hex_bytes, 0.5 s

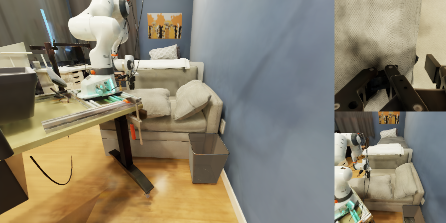R -348 360 1311, 0 100 0, -4 0 100, 44. Camera 991, 0 40 92, 100 0 0

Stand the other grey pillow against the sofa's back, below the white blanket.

7FB7F87FD803801809FEB
